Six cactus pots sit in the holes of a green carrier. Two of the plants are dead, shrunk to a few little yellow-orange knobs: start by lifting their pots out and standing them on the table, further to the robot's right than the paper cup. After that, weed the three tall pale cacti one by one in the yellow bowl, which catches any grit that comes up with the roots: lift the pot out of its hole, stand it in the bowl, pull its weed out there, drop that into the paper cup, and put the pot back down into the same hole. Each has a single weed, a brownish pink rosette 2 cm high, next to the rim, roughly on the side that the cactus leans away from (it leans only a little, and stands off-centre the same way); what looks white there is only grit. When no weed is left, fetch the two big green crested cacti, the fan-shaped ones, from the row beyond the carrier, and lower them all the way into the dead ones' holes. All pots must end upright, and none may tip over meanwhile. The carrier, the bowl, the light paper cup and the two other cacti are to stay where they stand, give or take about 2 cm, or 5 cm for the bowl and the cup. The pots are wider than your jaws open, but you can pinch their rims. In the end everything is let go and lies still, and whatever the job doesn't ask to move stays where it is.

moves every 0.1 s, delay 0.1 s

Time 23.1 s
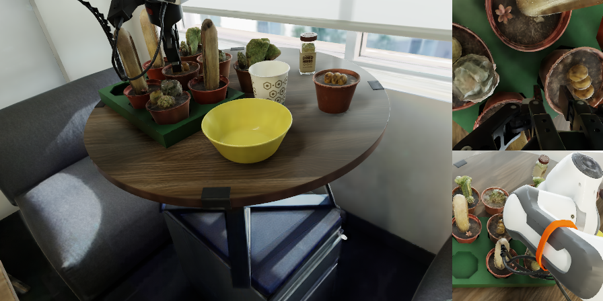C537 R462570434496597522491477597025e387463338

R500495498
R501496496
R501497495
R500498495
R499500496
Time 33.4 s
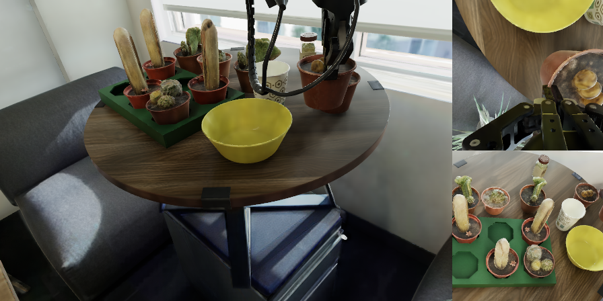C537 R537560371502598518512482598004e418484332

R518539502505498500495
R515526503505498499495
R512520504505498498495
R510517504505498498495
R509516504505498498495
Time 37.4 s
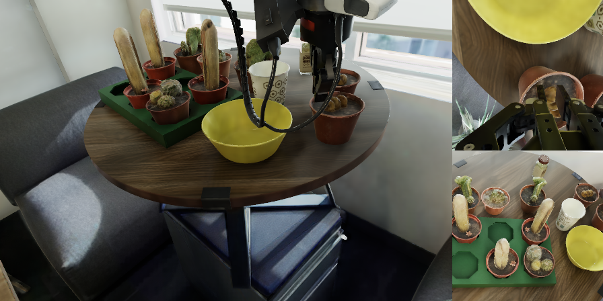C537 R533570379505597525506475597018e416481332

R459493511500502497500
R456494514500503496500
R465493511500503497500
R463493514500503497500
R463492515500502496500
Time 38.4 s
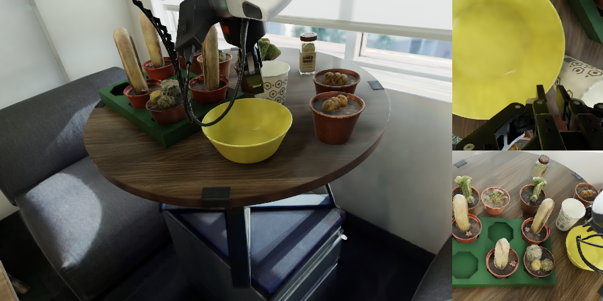C537 R507570393514595527501472596018e396466332

R471492513500502496500
R470492515500502496500
R469492516501502496500
R467492519501502495500
R474492514500502496500
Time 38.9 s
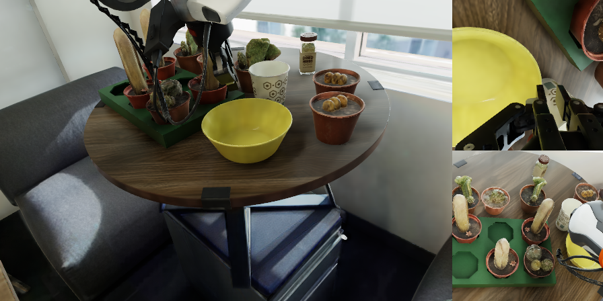C537 R494571400519594530499470595018e388461331

R476492514500502496500
R480492512500502497500
R482493512500503497500
R485493511500503498500
R488493510500502498500
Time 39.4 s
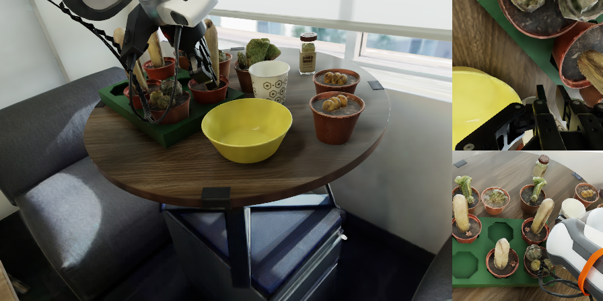C537 R484571406522593530497469595018e382459330

R492492508
R496492507
R498493506
R499494507
R499495507
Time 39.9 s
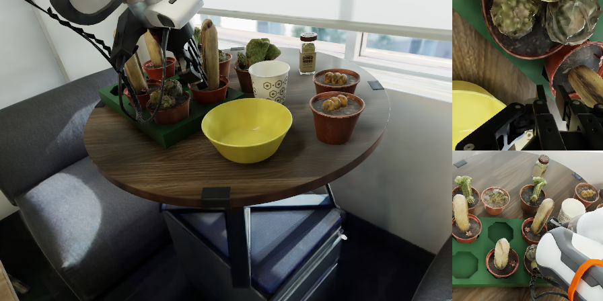C537 R479572409523592531497469595018e380459330

R499495508
R501494507
R503493505
R505492504500503499500
R506491503500503499500
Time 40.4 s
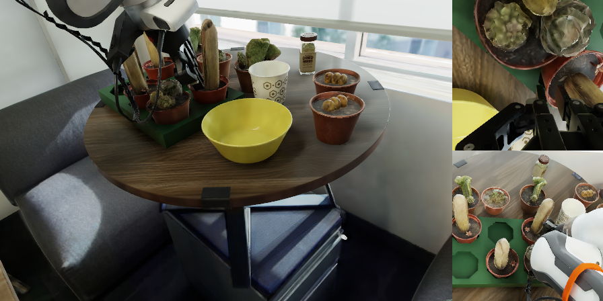C537 R477573411523592531497469595018e380459330

R506491503
R506491503
R506492502
R506494502
R505496501
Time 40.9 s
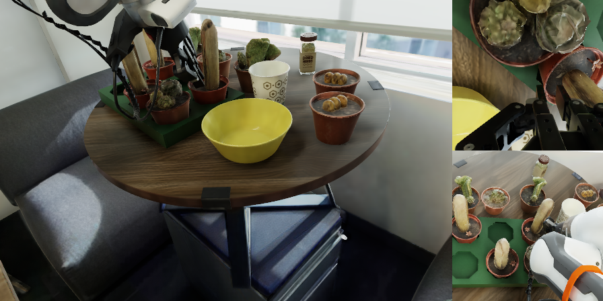C537 R477572411525592530498469595018e380458330

R503499500
hold
R500503500
R500503500
R500502501
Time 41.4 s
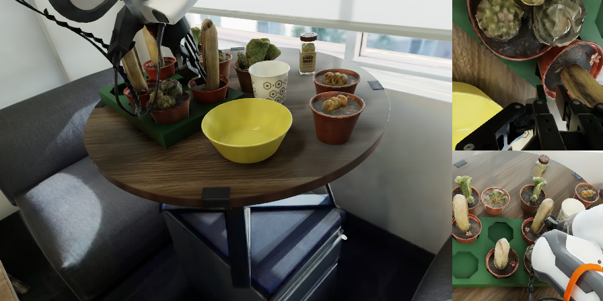C537 R478571411525592530499469595018e379458330

R500502501
R501502501
R501502501
R501502501
hold
hold
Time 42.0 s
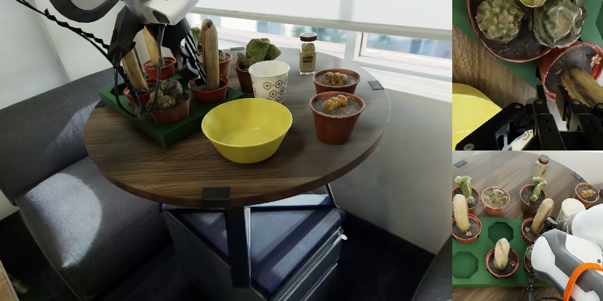C537 R478571411525592530499469595018e380459330

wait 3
R502506502
R503511503
R504515505
R505514505
R505512506
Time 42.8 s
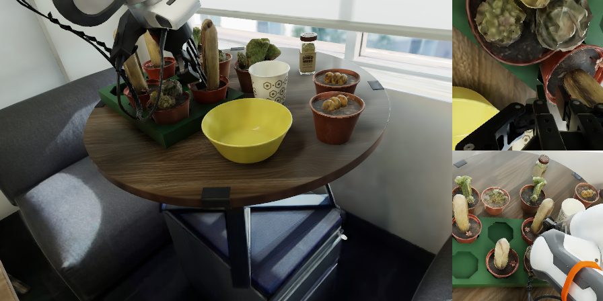C537 R479574411524593529499470595018e381459331

R505510506
R505509506
R505508506
R504508506
R504507506
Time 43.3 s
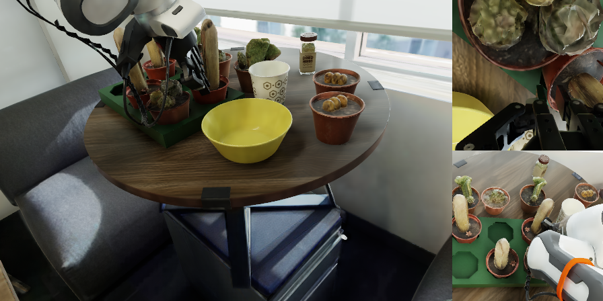C537 R480578413524593529499471596018e384461334

R503505505
R502502504
R502500503
R501499503
R500500503
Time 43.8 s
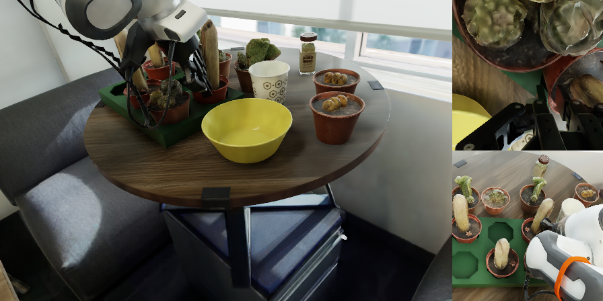C537 R481579413525593529499471596018e385462335

hold
R500501500501499500481
R500501499501499500481
R500500498500500500484
R500500498500500500493
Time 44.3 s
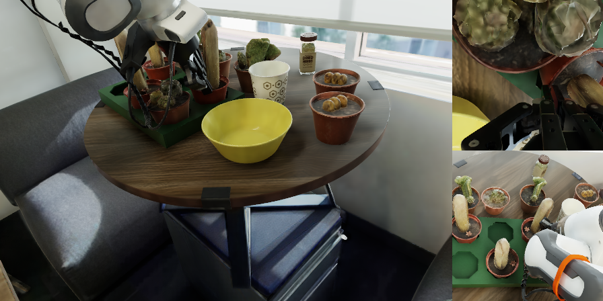C537 R481579414525592530499469595006e385462335

R500499498500500500495
R500499498500500500495
R500499498500500500495
hold
hold
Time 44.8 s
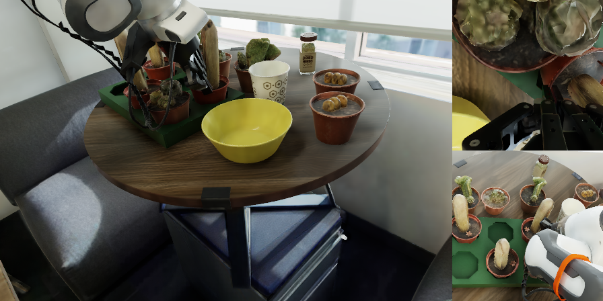C537 R481579414525592531499469595005e385462335

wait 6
R499493499
R499487499
R499476499
R499466500
R499456498
R501450496499499500495
R509446485499494500495
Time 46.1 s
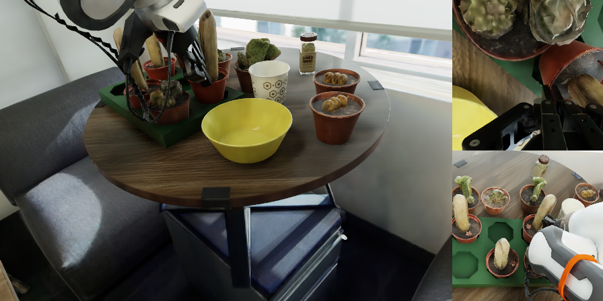C537 R481573414525592531497468595005e383460332

R516444476499488500495
R523454467499484501495
R526463463500482501495
R524473466501482501495
R524485468501481501495
